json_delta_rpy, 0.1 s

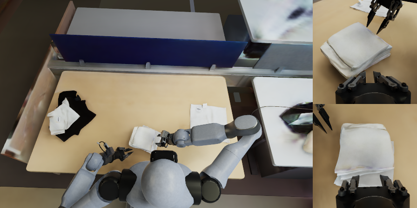R 338 14 83, 26 46 -85, 96 -24 16, 51. L 253 181 76, 40 -64 -66, -84 -54 1, 19. Camera -86 36 1330, 50 -1 -87, 3 -100 3

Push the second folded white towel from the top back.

{"right": {"position": {"x": -0.1, "y": -2.7, "z": 0.7}, "rotation": {"roll": 0.2, "pitch": -0.3, "yaw": -1.5}, "grip": 0.56}, "left": {"position": {"x": 9.9, "y": 17.7, "z": 1.0}, "rotation": {"roll": 2.2, "pitch": 1.2, "yaw": -6.1}, "grip": 0.50}}
